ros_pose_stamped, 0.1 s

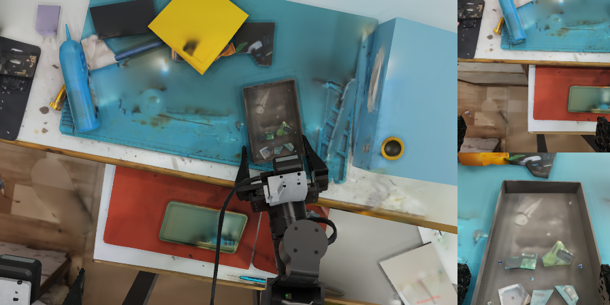R 442 -55 67, 80 31 -51, 37 -93 1, 93. L 276 202 307, 48 2 -87, 3 -100 -1, 94. Camera 537 23 852, -15 -1 -99, 20 -98 -2
right_pose: {position: {x: 0.4417, y: -0.0547, z: 0.0665}, orientation: {x: -0.852, y: -0.167, z: -0.488, w: 0.089}}
right_gripper: {position: 0.0930}
left_pose: {position: {x: 0.2756, y: 0.2021, z: 0.3074}, orientation: {x: -0.968, y: -0.011, z: -0.250, w: 0.009}}
left_gripper: {position: 0.0940}

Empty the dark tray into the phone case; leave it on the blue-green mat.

right_pose: {position: {x: 0.4399, y: -0.0597, z: 0.0640}, orientation: {x: -0.854, y: -0.161, z: -0.486, w: 0.091}}
right_gripper: {position: 0.0940}
left_pose: {position: {x: 0.2755, y: 0.2020, z: 0.3076}, orientation: {x: -0.968, y: -0.011, z: -0.250, w: 0.008}}
